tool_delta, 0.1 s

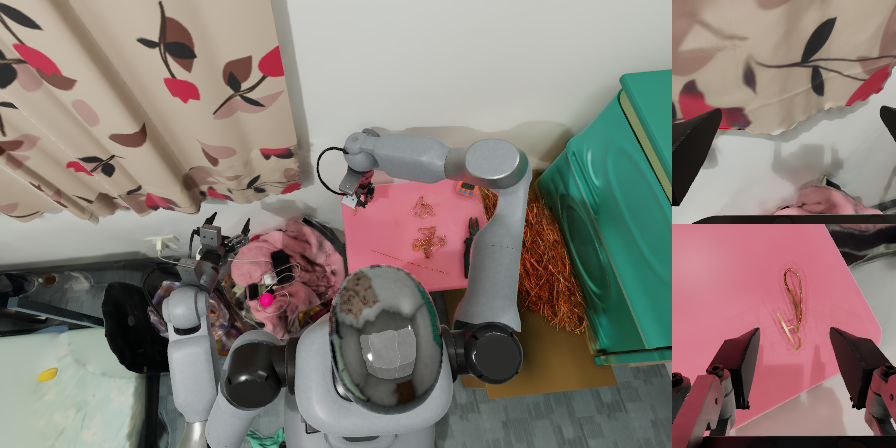R 55 1128 550, 1 100 2, -87 0 49, 48. L -305 965 427, 20 29 94, 98 -4 -20, 98. Camera 1177, -2 92 38, 100 2 0

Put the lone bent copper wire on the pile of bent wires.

R502500502500501500501
